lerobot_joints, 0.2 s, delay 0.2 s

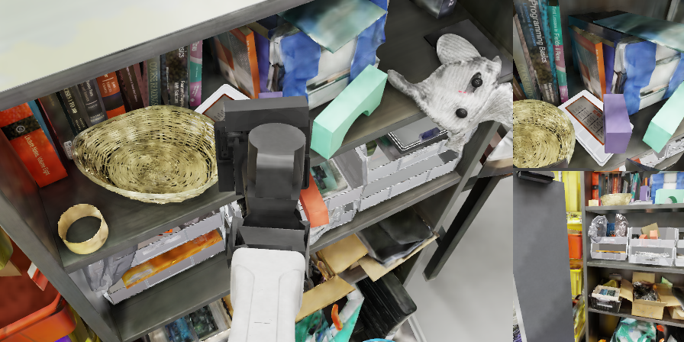R joints 2 115 77 14 -9 -3, 565 45 494, 90 20 -39, 21 -98 -2, 65. Camera 146 0 1134, 53 6 -85, 11 -99 0
{"j1.pos": 2.0, "j2.pos": 114.6, "j3.pos": 77.2, "j4.pos": 14.3, "j5.pos": -9.5, "j6.pos": -3.0, "grip.pos": 88}

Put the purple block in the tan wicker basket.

{"j1.pos": 0.1, "j2.pos": 117.0, "j3.pos": 79.3, "j4.pos": 16.4, "j5.pos": -11.7, "j6.pos": -4.3, "grip.pos": 87}
